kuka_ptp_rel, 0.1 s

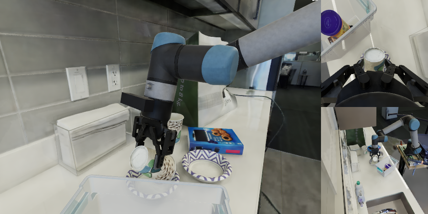R joints -176 -69 94 -118 -75 -78, 603 240 107, 3 25 -97, 99 -13 -1, 68. Camera 340 507 365, 61 -73 -31, -77 -64 0

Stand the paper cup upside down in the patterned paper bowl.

PTP_REL {A1 -1.48, A2 -0.34, A3 1.92, A4 -2.18, A5 3.56, A6 0.07}
GRIP(68.0)
